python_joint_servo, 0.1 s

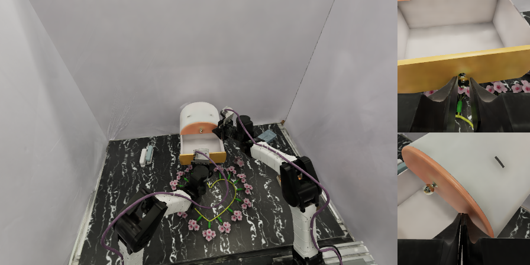R joints 17 122 94 16 -24 -3, 576 -58 213, 74 65 -18, 66 -75 -1, 0. L joints -43 110 57 44 -33 -6, 438 14 147, 98 -18 -12, -18 -98 2, 15. Camera -93 58 892, 69 -4 -72, -8 -100 -3
right.servo_j([0.290, 2.122, 1.641, 0.285, -0.416, -0.053])
right.gripper.move(0.000)
left.servo_j([-0.745, 1.927, 1.001, 0.773, -0.574, -0.098])
left.gripper.move(0.015)

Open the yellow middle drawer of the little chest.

right.servo_j([0.287, 2.124, 1.636, 0.291, -0.415, -0.057])
left.servo_j([-0.744, 1.929, 1.005, 0.756, -0.575, -0.099])
left.gripper.move(0.000)
